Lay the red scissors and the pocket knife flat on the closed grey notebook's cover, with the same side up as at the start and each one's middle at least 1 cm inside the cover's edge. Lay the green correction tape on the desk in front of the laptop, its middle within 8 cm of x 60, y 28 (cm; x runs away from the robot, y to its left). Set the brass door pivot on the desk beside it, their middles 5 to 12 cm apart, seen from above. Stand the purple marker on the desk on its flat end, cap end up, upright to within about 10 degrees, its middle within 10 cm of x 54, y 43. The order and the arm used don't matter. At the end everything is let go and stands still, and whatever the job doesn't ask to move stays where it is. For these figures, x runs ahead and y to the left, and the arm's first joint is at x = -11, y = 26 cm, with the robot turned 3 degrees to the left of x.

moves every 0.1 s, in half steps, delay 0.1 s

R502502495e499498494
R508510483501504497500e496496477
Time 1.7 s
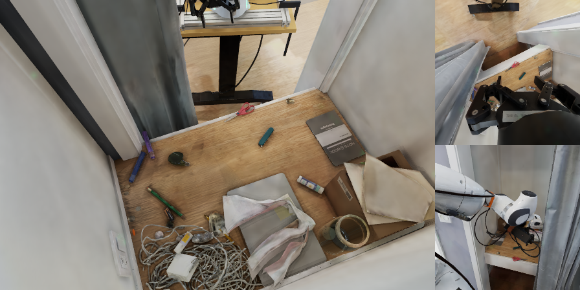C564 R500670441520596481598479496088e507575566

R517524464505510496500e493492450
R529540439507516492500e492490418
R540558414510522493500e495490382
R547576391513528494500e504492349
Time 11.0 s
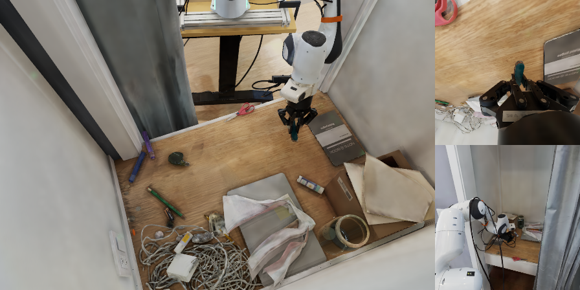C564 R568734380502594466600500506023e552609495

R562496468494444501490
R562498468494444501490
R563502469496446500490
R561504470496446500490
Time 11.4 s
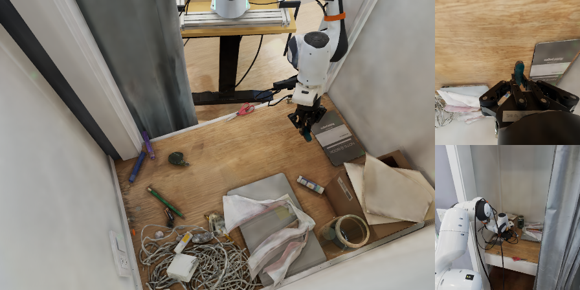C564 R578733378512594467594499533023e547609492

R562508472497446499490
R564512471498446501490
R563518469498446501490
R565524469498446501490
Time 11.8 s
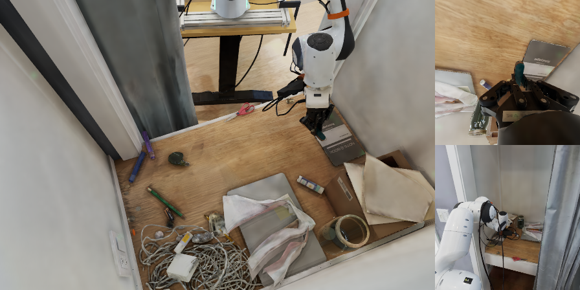C564 R589730377523593472580499560023e543610489

R567528468498446501490
R566530466497446499490
R566532466497446499490
R565534464497448499490
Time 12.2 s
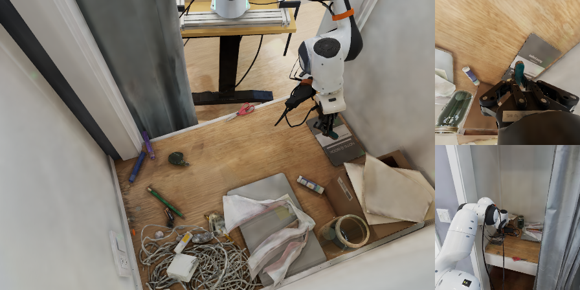C564 R597729377529593478563499578023e541613486

R560540467497452499490
R558548467497456499490
R550562469499464498490
R541570470499470498490
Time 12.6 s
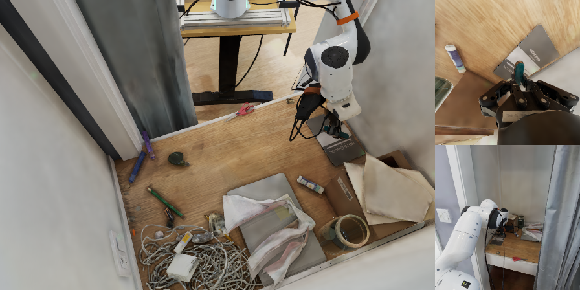C564 R606730375533593486540499592023e540621481

R532566473499480498490
R522566475499488498490
R516562477499492498490
R513560481497494499490
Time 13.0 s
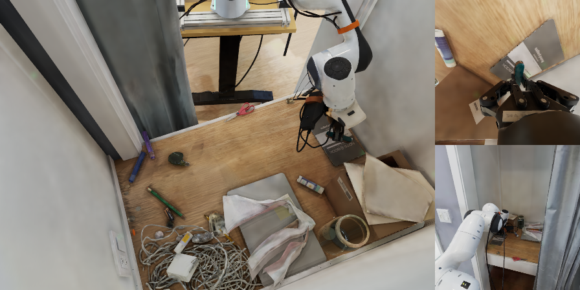C564 R609735374535593489533499595023e541627479

R510554484
R509552487
R509550487
R509548485
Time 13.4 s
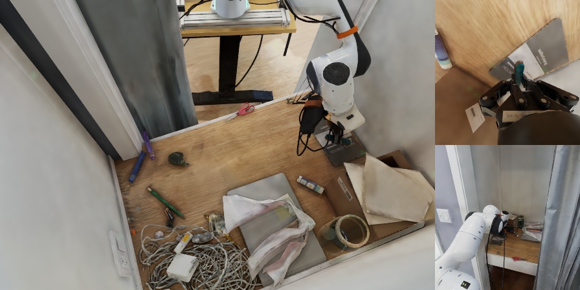C564 R609739373535593490531499595023e541630478

R509548485
R509548485
R509544485
R509540485
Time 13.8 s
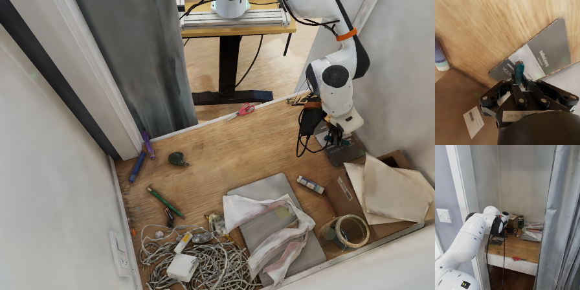C564 R609741373535593490531498595023e541632477

R509536485
R509532485
R508532488
R508530488
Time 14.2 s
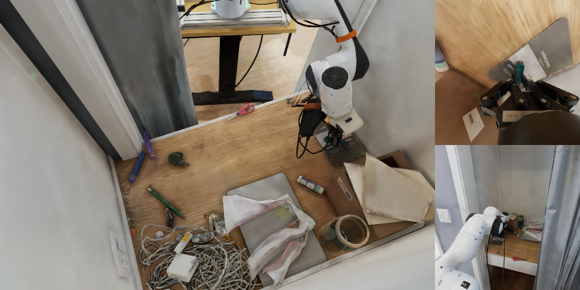C564 R609742373535593490530498595023e542633477

R507524490
R507514492
R505502496
hold
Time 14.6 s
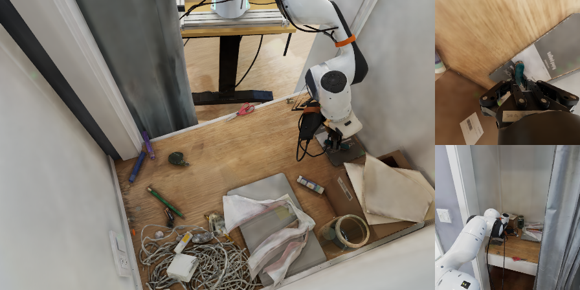C564 R610746372535593489530500595023e542636476

R497502503
R497502503
R497502503
R497502503
R497502503
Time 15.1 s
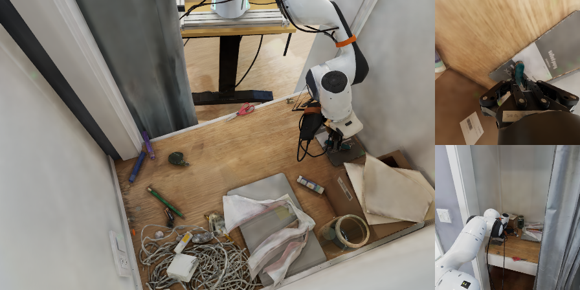C564 R611746371535593489530500595023e543637476

R495502504
R495502504
R495502504502500499522
R495502504502500499522
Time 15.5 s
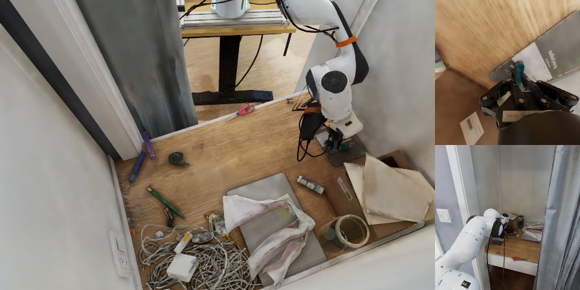C564 R611746371536593489531500595023e543637476

R495502504503500501522
R498500505503500501515
R498500505503500501506
R500498504
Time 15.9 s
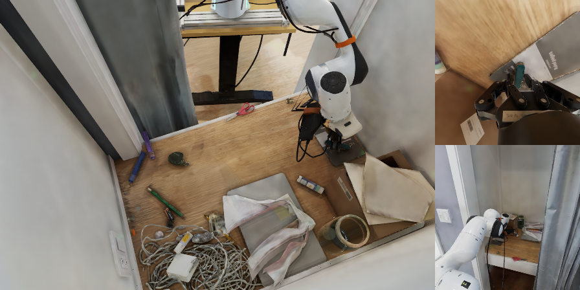C564 R610746371536593489531500595045e543637476

R500498504
R500498504
R500498504
R500498504
R500498504
R500498504
R499476503
R499454503
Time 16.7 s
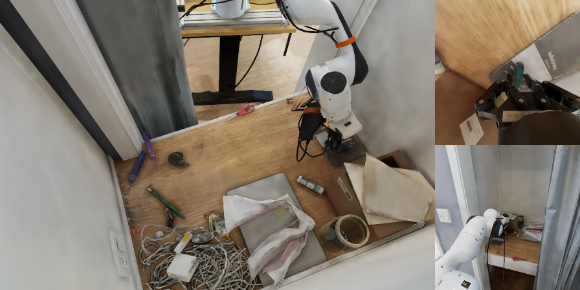C564 R610746372535593490530499595045e543636476

R484428507499496498500
R467408515497492499500
R442420533499484498504
R421440549499476498500
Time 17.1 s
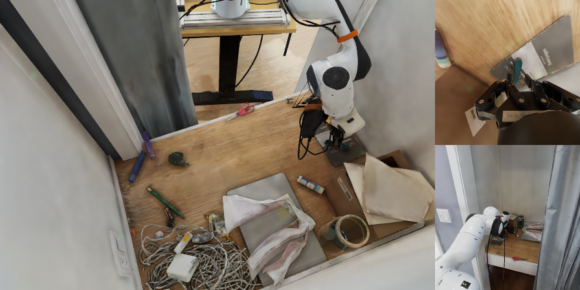C564 R609739372535593490528499596045e541632477

R412460562500472496500
R408474568500472496500
R411480571499470494500
R414480572499470494500
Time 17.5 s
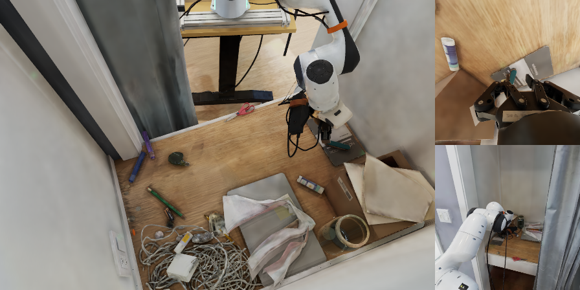C564 R596735377537593496516498599049e533621479

R439480558498476495500
R440478556498476495507
R438478557498474495507
R428478559498472495505
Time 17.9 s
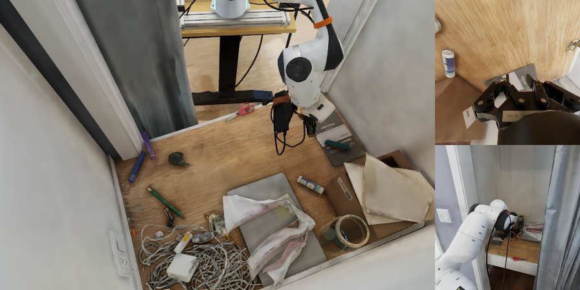C564 R585735385538592501504497600054e525615480

R440478547496478495500
R438478548496478495500
R435478551496476495500
R429478556496472495500
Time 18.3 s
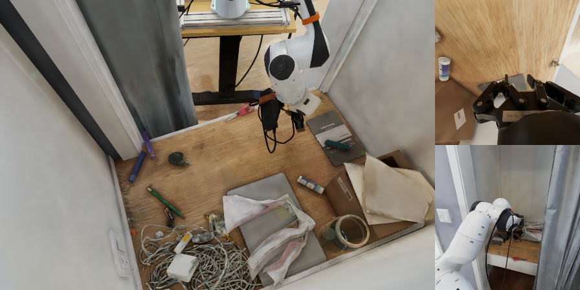C564 R573735392538592507491496600056e519610483

R444478545496478495500
R439476545495478494507
R438478548495476494507
R430478554495474494505
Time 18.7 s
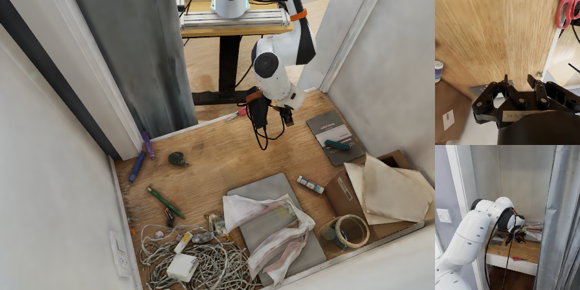C564 R563735398539592512479496598063e513606485

R445478542496478495500
R440478542496478495500
R438478543496476495500
R430480549493472494500
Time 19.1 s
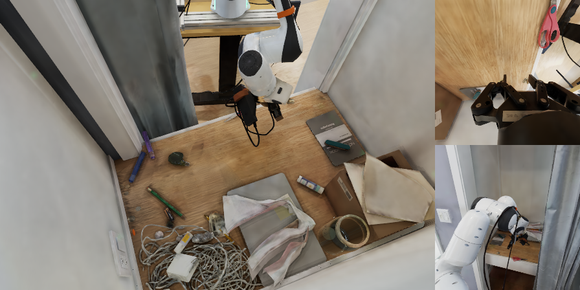C564 R552734405539591517469496595063e509603488

R443480539494478496500
R437480541494476496507
R436482542495474498507
R436482542495474498500
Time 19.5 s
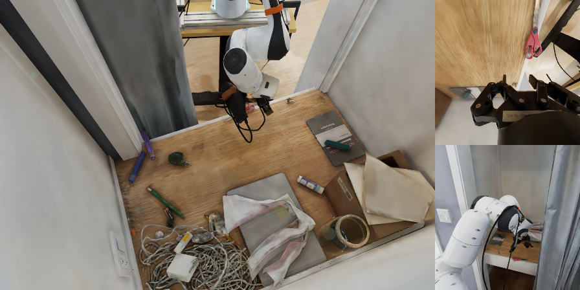C564 R544734410539590521460496592068e505601490

R436490538493476499500
R444498532493478499500
R455502527494480501500
R465502520494484501500
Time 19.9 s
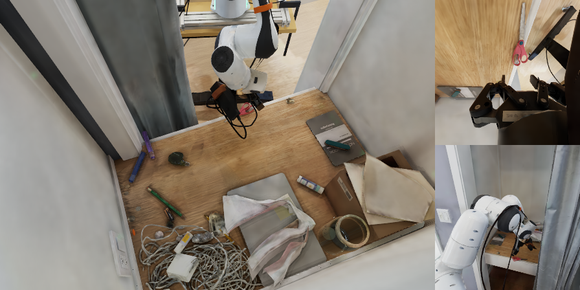C564 R535734416538589524451497587070e502599492

R477504512494488501500
R484506507494490501500
R486510502495492502500
R488512499495494502500
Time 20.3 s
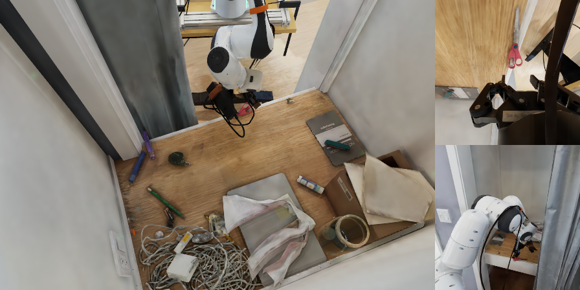C564 R532736419538589526447497585070e501599492

R489514496494494501500
R490516493492494501500
R491518491492496501500
R492516488492496501500
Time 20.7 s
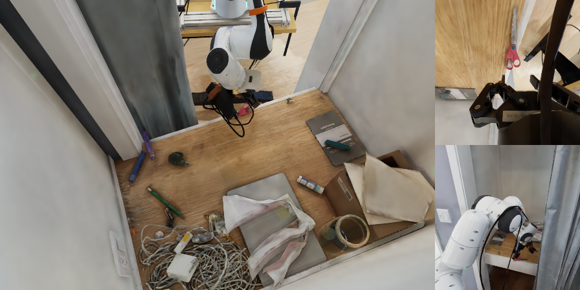C564 R531737420537589527446497584070e501599492

R493512485492496501500
R494508483490496502500
R494506481490498502500
R494506481490498502500
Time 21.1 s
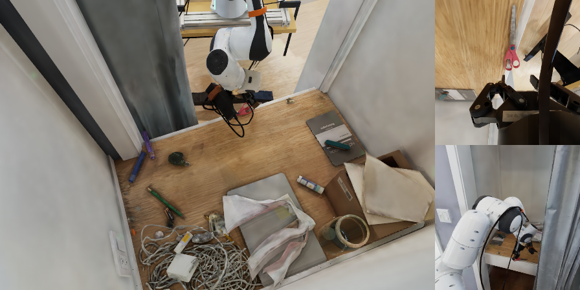C564 R531738421538588528446496584070e501600491

R494506481490498502500
R496504486492498501500
R499504492
hold
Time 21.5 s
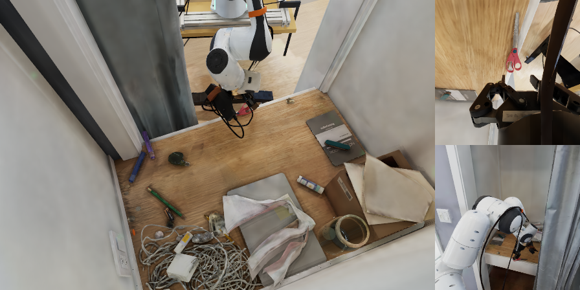C564 R530739419537590525446499584070e500600491

hold
hold
hold
hold
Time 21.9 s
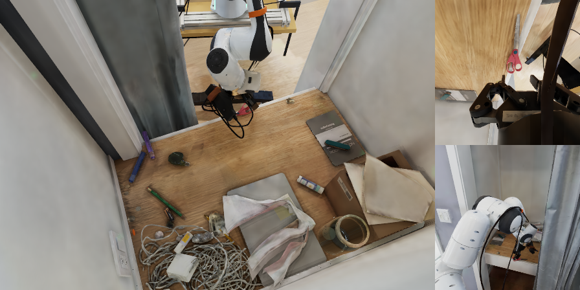C564 R530739418536590524445500584070e500600491

hold
hold
hold
hold
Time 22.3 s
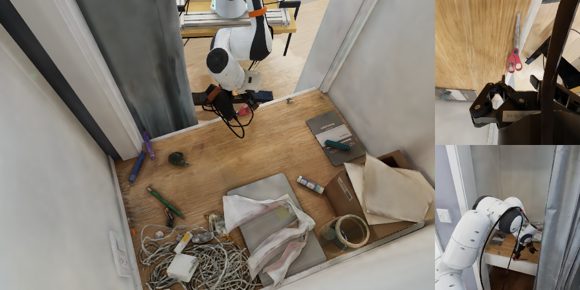C564 R530739418537590524445500584070e500600491

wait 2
R503512497500496500500
R506522493
R507526490500494500500
R508530488
R506528484
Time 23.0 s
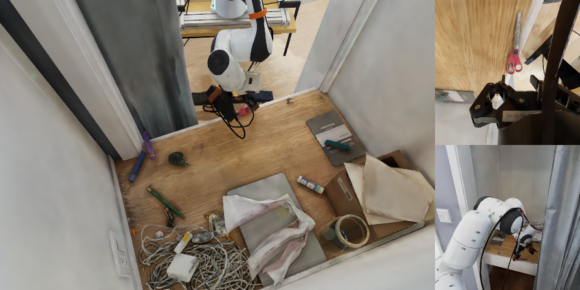C564 R531742419536590525444499583070e500601490

R505524482
R505516482
R504516485
R504516485
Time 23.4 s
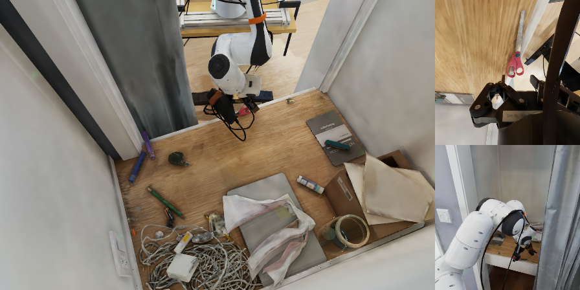C564 R531745419536590525443499582070e499603489

R502514486
R502514486
R502514486
R502510486
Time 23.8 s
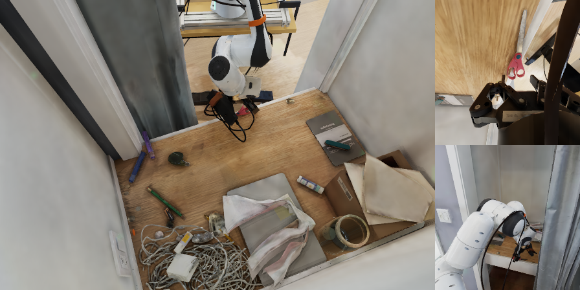C564 R531747419536590525443500582070e499604488

R501506487
R501504487
R501502487
R500504489
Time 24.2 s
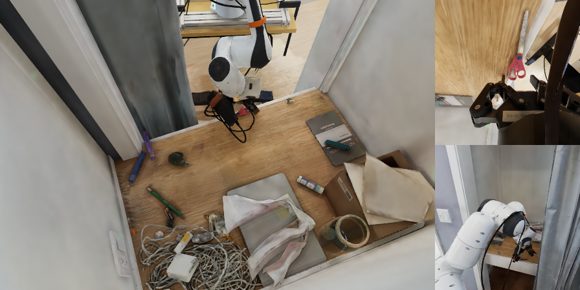C564 R532747418536590525443500582070e499605487

R499504492
R497502497503500501460
R498500501503500501460
R497498503502500499460
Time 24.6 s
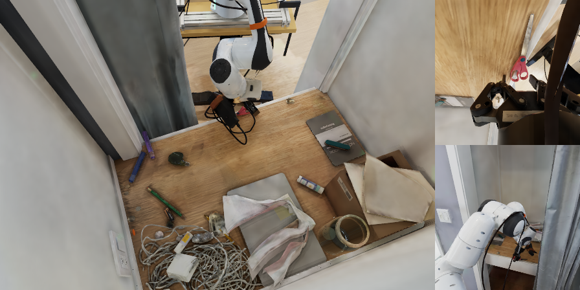C564 R532748416535590525443500582057e500606486

R500496504502500499460
R499498507502500499460
R501498506502500499460
R501498506502500499460
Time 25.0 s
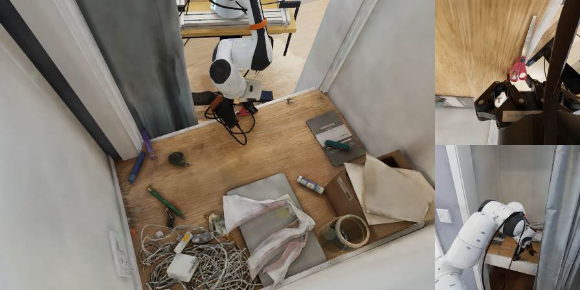C564 R531748416536590525443500582047e500606486

R500498504
R500498504
hold
hold
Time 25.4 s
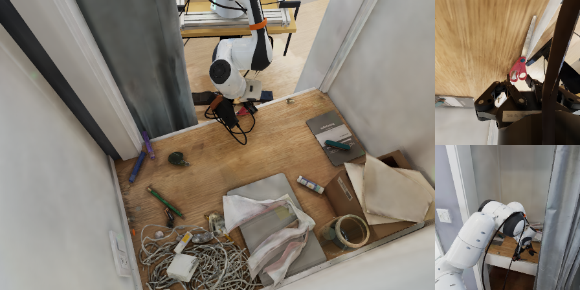C564 R531748417536590526443499582047e500606486

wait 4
R501476502
R501456502
R515428495
R531406491498504501490
R561418486498508501490
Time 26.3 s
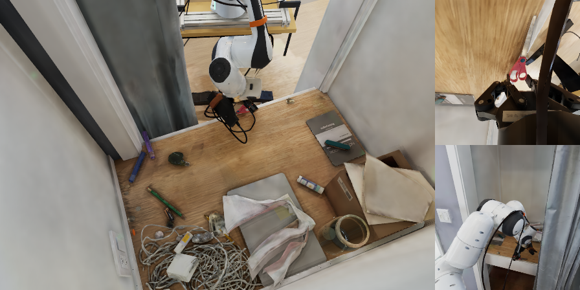C564 R532744417536590527442499581047e501604488

R584438482498510501490
R600462484501512502490
R606482483501512502490
R606490477500514500490
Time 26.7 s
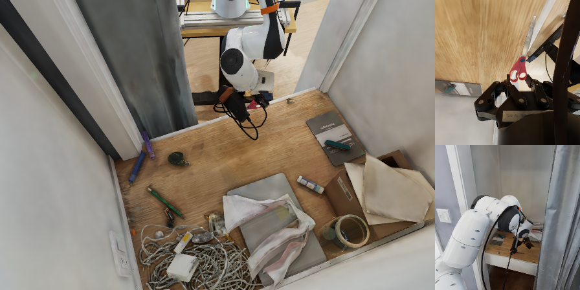C564 R544734415536590526444499583047e505600490

R603494467498514501490
R579498467496514500490
R581504461496514500490
R587506459497514499490
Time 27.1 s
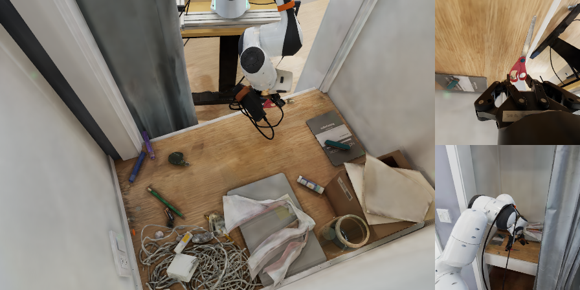C564 R556733414536590525447498585047e510601489

R600508455497516499490
R587508459497514499490
R591508459497514499490
R593506458497514497490
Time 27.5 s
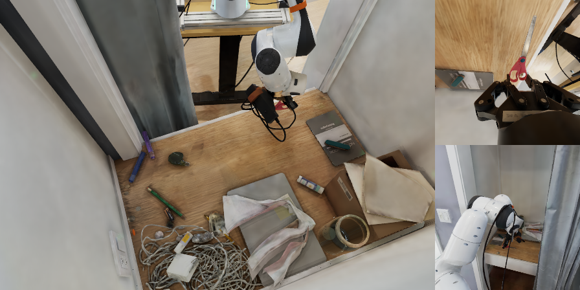C564 R566733412537590524449497586047e514602488

R602506454495516498490
R587506459495514498490
R591506459497514499490
R595506457497516499490
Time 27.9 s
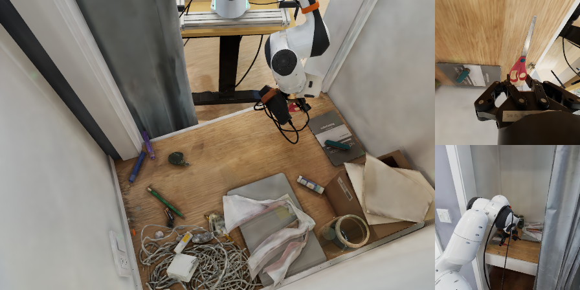C564 R578733409537590523452498588047e518605486

R604506453497516497490
R587508459497514497490
R589508458497514497490
R592508456497516499490
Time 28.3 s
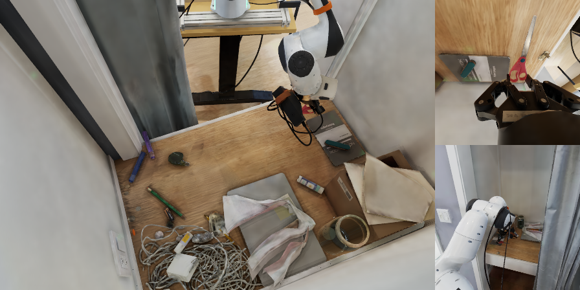C564 R591733406539590521456498590047e524609484

R596508455497516499490
R604514453496516500490
R602518454496514500490
R578520458496512500490
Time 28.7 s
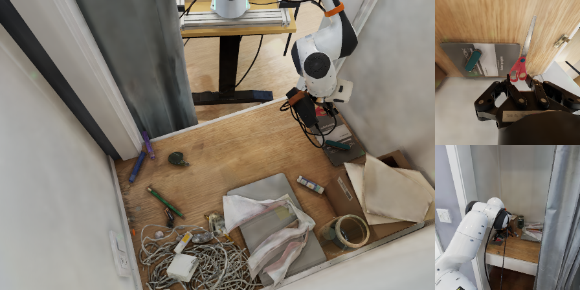C564 R604732403540589520460498592047e529613482

R562534461496512502490
R548544461496512502490
R536540464496510502490
R527544468495508502490
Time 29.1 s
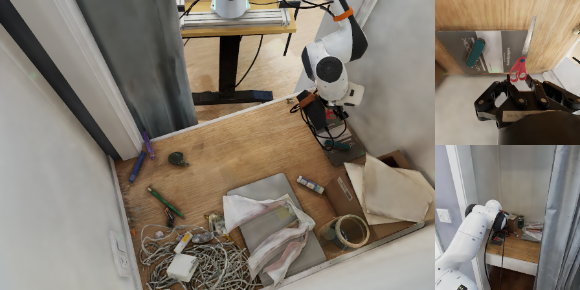C564 R611736402541589519462497593047e533618480

R522542470495508502490
R516540473495508502490
R515534474495506502490
R514530476495506502490
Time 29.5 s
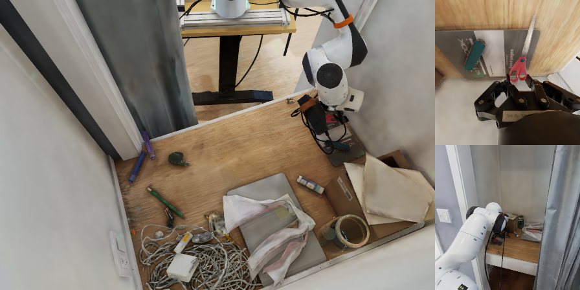C564 R612740401541589519463497593047e534622479

R514528476495506502490
R514528476495506502490
R512528477493506503490
R512526477492506501490
